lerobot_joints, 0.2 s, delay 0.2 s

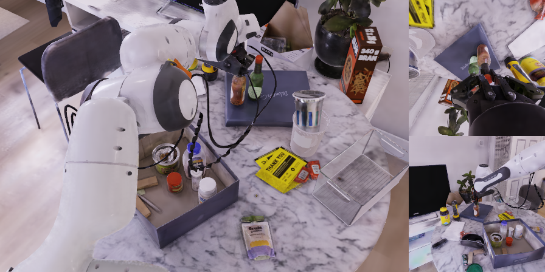R joints 18 59 -24 -63 16 142 13, 862 32 193, 37 -11 -92, 25 97 -2, 26. Camera -121 -228 1039, 60 23 -76, 36 -93 0
{"j1.pos": 18.3, "j2.pos": 58.7, "j3.pos": -23.6, "j4.pos": -63.2, "j5.pos": 16.0, "j6.pos": 141.9, "j7.pos": 12.5, "grip.pos": 29}

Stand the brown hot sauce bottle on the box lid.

{"j1.pos": 16.7, "j2.pos": 61.5, "j3.pos": -22.0, "j4.pos": -59.3, "j5.pos": 16.6, "j6.pos": 142.9, "j7.pos": 11.8, "grip.pos": 0}
